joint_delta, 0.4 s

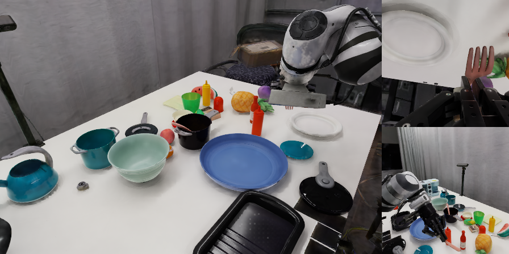R joints -6 12 -6 -133 -73 146 120, 543 -191 134, 22 -60 -77, 93 36 -1, 11. Camera 295 572 492, 57 -63 -53, -76 -65 -4

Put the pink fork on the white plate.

R476479462438369535592489
